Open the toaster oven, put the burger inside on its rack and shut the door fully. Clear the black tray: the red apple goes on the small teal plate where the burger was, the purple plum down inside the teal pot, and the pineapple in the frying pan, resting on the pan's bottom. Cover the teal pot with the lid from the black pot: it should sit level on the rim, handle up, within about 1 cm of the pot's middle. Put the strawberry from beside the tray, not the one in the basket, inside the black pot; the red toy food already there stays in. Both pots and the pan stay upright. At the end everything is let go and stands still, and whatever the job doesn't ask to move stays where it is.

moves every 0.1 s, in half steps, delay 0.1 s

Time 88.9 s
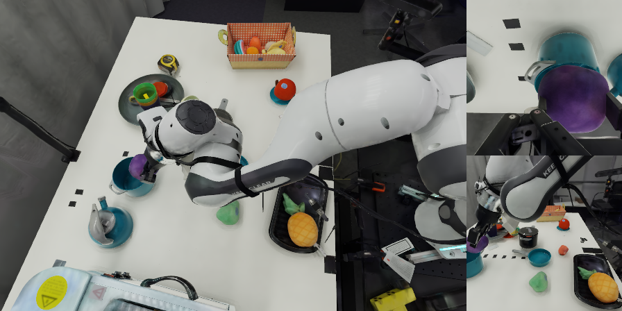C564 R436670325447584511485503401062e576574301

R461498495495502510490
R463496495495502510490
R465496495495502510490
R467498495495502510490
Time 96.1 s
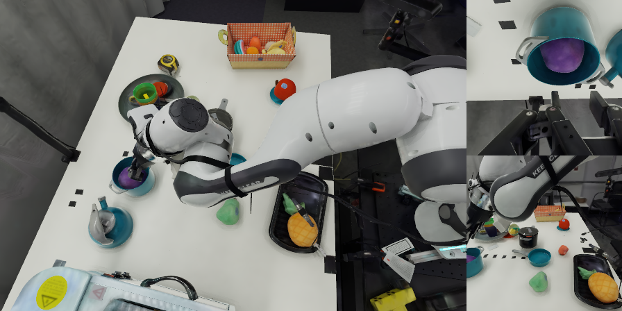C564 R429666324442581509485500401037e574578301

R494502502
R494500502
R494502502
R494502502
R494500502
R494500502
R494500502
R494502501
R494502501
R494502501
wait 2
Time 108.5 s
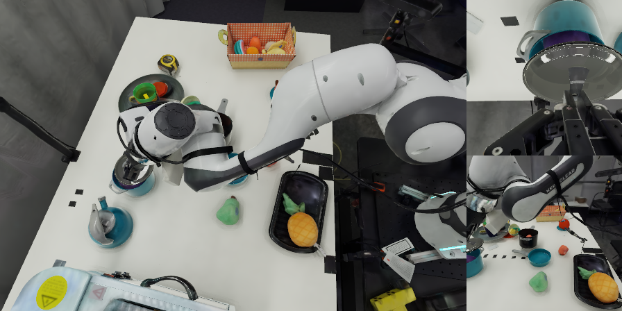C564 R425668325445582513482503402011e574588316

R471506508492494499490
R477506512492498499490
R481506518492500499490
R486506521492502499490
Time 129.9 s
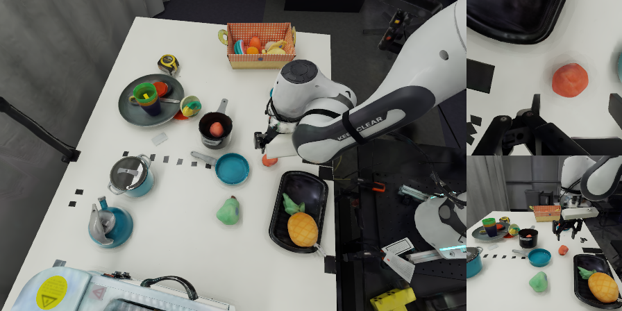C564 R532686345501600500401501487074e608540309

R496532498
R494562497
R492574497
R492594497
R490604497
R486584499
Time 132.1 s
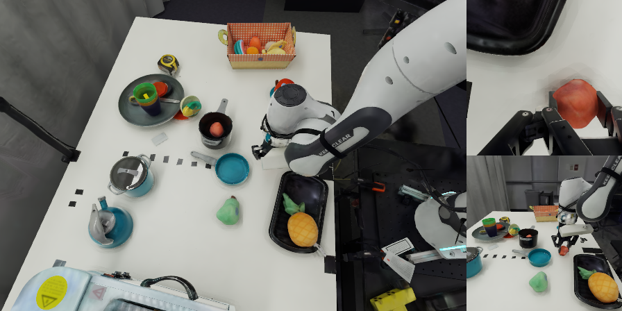C564 R531703345500600500401500487044e599549313

hold
R496452502500502500490
R490406505500504500490
R459376519500508500490
R434360532500510500490
R421380539500510500490
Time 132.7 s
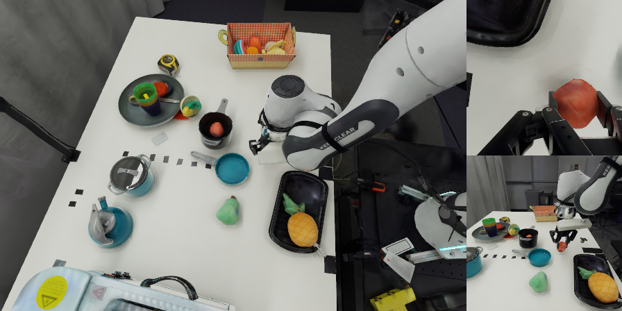C564 R526692347500600501400500491043e601546312

R419410539498508498490
R421440539498508498490
R440470529498506498490
R436480531498506498490
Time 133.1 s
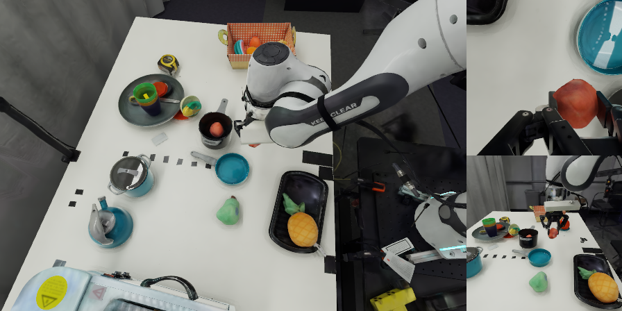C564 R515678353500600501400500494043e603544311

R431486534498506498490
R419480541498508498490
R431484534498506498490
R427482536498506498490
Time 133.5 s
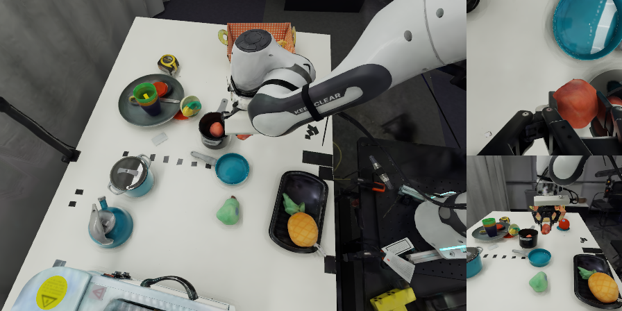C564 R505674357500600501400500497043e599548313

R427482536498506498490
R425480536498508498490
R429480534498506498490
R436490529498506498490
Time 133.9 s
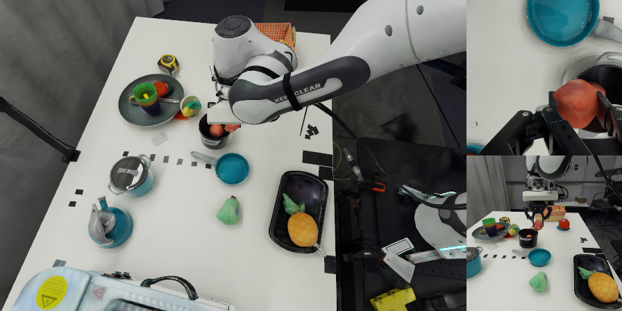C564 R496671362500600501400500500043e595553315

R446500525
R454506522
R461508517
R467506515498504498490
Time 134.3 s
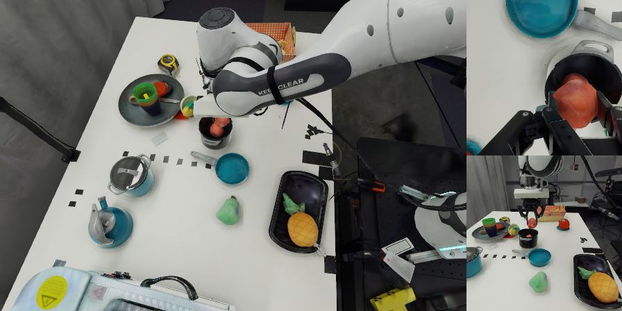C564 R490671365500600501400500502043e591558317

R471504512
R473500512
R475500512
R477500512
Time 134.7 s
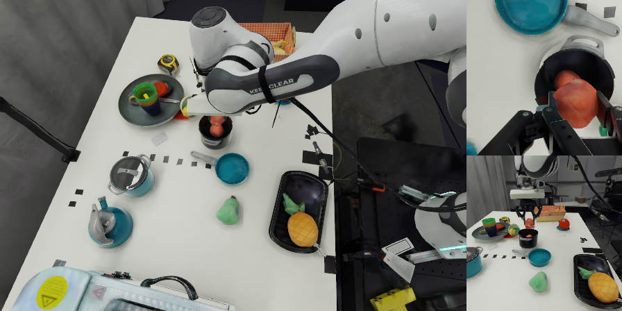C564 R486671366500600500400500503043e588562318

R483502507
R488502505
R492502503
R494500502
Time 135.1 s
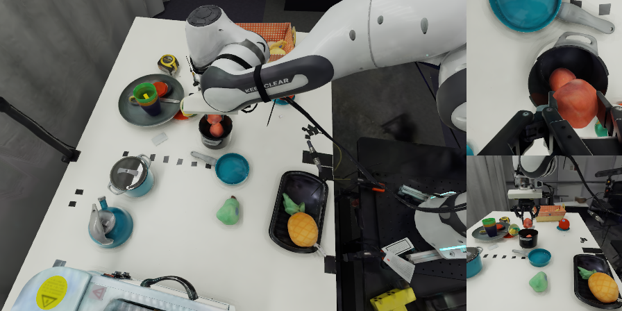C564 R485672367500600500400500503043e587564318

R496498502
R496498500
R496498500
hold
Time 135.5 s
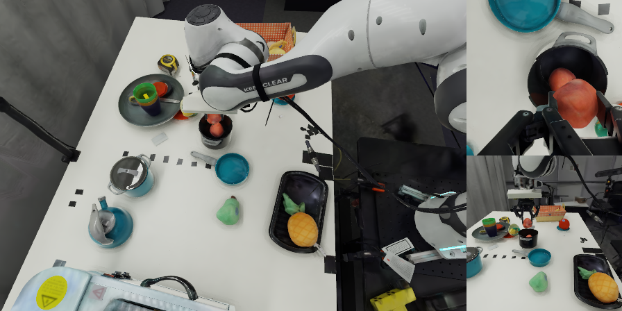C564 R485671367501600500400501504043e587564318

hold
hold
hold
hold
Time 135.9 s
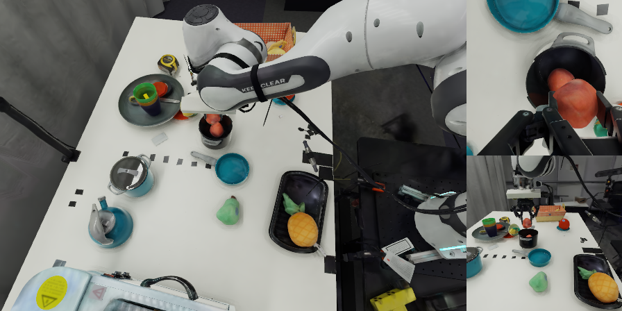C564 R484671367501600500400501504043e586565318

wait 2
R502514482500490500490
R505530461500482500490
R505530463500484502490
R504524472500490502490
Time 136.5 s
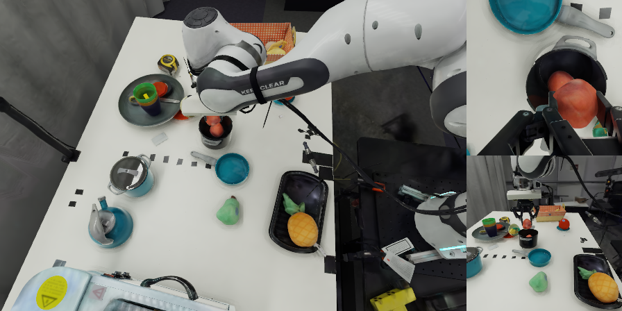C564 R484673364502600499400502499043e586565318

R505536486502494504490
R503552494
R504570498
R504584498
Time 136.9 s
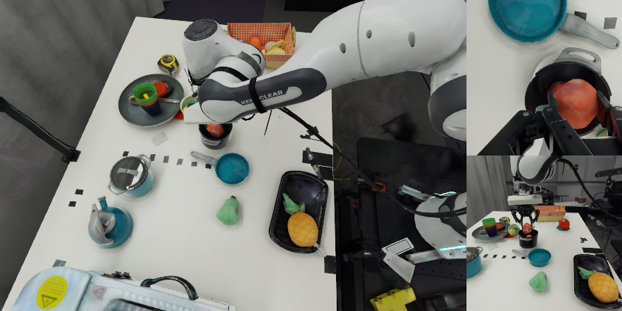C564 R484679363502600500400502497043e584567317

R502588498
R502586498
R500560498
R498532498
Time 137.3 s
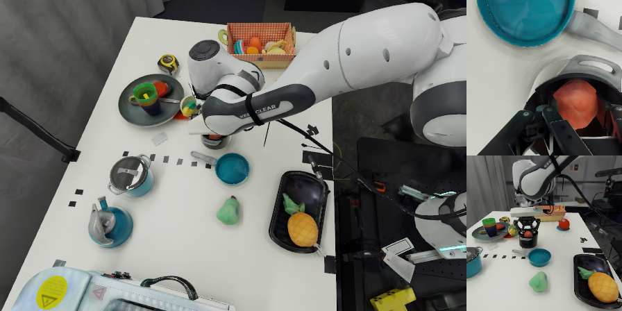C564 R485692363502600500400502497043e582571318

R496508498
R494496499
R494494499
R498496498
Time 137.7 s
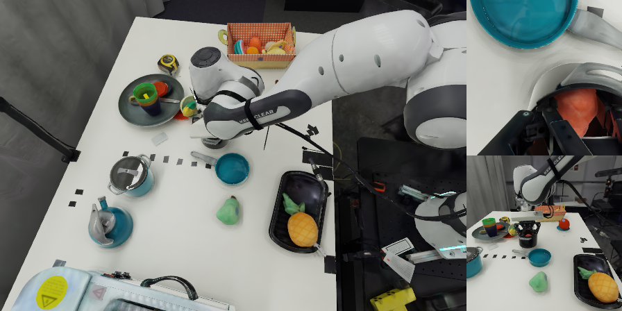C564 R484693363501600500400501497043e581573319

R502496498500498502514
R504498500500500500507
R508498499500500500507
R508498501
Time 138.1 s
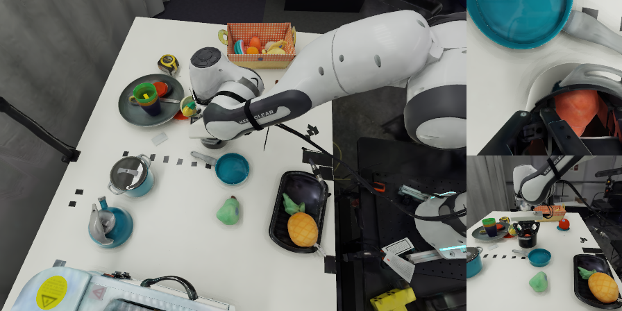C564 R484693362500600500400500496052e581573319

R508498501
R508498499
R506498499
R504498500
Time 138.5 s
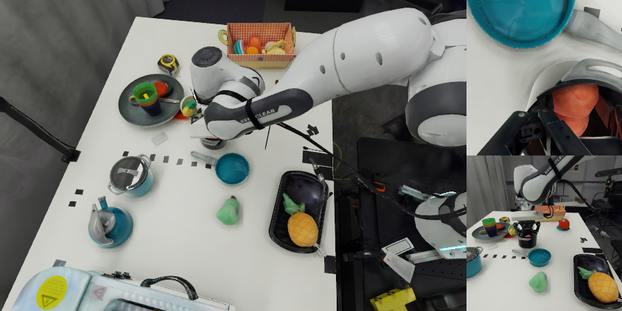C564 R484693362500600500400500496049e582572319

hold
hold
hold
hold
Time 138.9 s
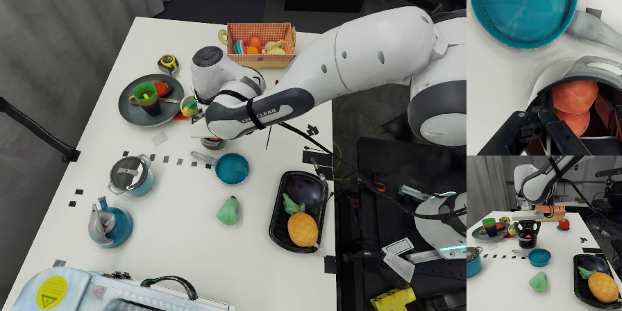C564 R485693362500600500400500496049e582571319

R498480500
R498456500
R500434500
R504422498
R528430474
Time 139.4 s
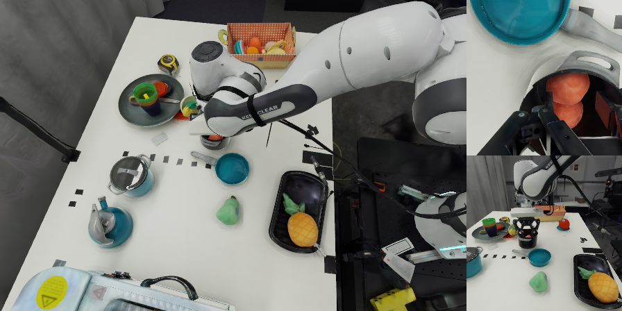C564 R483686363498600501400498496049e584568318

R548444452
R561462439498500494500
R572476426499500494509
R572484422500502496509
